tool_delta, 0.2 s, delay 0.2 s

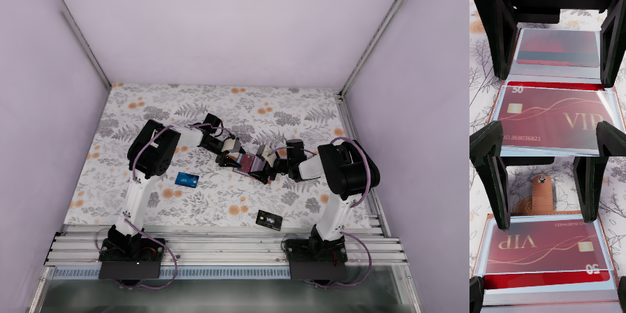R 119 834 437, -79 52 32, 38 0 93, 92. L 58 829 459, 87 43 -24, -27 0 -96, 66. Camera 850, 4 87 49, 100 -4 0

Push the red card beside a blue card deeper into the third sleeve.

R503499502504503494501 L490500501501496498499
